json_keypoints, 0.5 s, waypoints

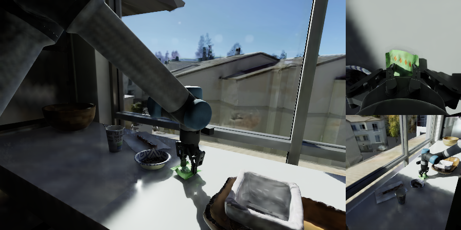R 609 -186 30, 0 0 -100, -38 -93 0, 46. Camera 14 -456 380, 85 49 -22, 50 -86 2
{"arm": {"points": [609.7, -185.6, 150.1, 621.6, -155.3, 30.1, 596.9, -216.2, 30.2]}}

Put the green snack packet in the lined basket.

{"arm": {"points": [611.0, -185.9, 203.2, 615.7, -174.4, 83.2, 606.0, -198.2, 83.3]}}
